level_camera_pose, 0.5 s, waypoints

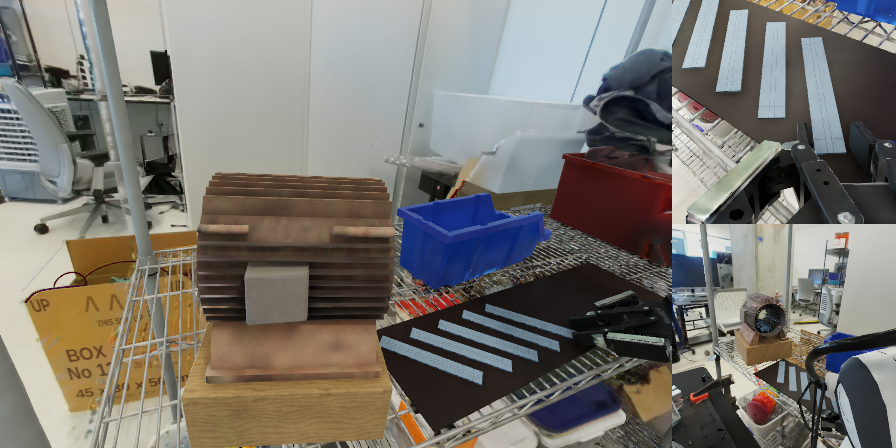R 418 347 409, -75 55 37, 44 1 90, 36. Camera 365, 3 42 91, 100 -7 0
R605587352425555537544501590036

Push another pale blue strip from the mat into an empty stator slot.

R605587352423553537543500590036
